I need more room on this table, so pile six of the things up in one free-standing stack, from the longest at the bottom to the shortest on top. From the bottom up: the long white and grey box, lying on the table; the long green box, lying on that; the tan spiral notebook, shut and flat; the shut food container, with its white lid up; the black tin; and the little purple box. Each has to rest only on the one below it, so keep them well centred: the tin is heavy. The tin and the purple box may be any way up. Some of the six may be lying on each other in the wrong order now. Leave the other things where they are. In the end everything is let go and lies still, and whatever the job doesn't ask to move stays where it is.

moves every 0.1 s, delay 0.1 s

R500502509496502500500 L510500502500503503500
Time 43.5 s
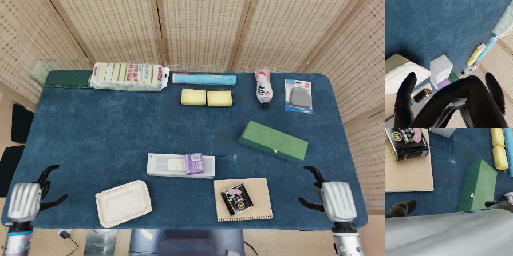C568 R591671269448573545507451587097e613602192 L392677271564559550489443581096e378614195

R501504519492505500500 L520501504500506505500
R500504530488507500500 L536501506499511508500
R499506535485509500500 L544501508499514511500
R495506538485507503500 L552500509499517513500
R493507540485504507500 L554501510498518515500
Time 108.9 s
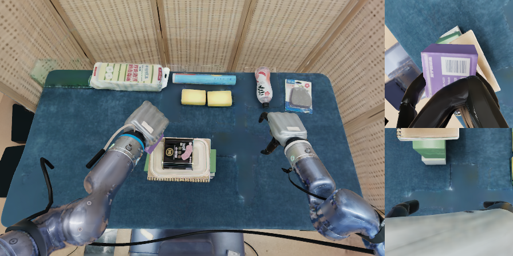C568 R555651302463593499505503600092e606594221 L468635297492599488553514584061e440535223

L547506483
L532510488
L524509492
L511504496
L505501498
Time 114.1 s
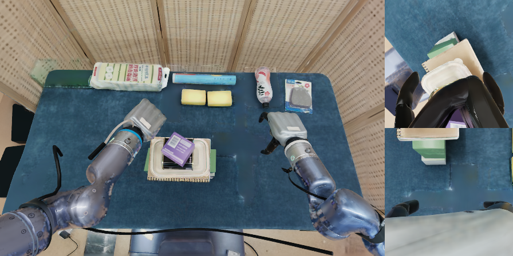C568 R555651302463593499505503600092e606594221 L465641302492599489553514584089e439539230

done
